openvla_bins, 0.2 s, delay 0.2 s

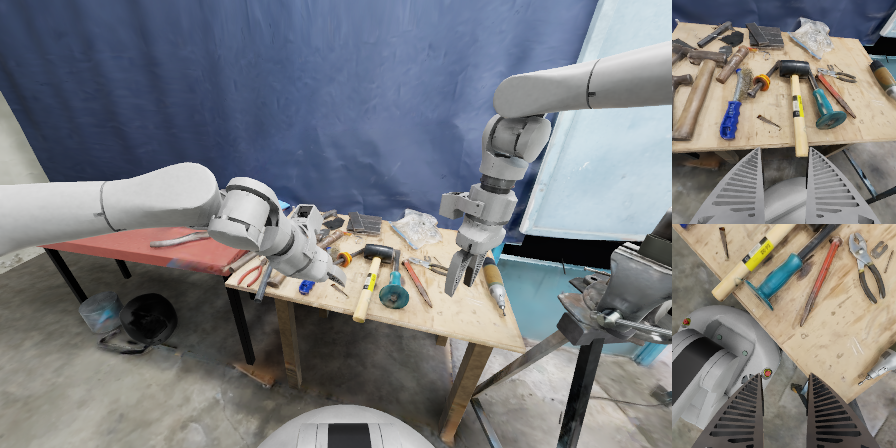R 286 142 629, -6 88 47, 84 -21 49, 59. L -15 133 646, 32 44 84, 92 7 -39, 59. Base. Head 0 30. Camera 600, 0 -86 -50

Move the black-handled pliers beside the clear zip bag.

128 128 128 128 128 128 128 128 128 128 128 128 128 128 136 126 130 128 128
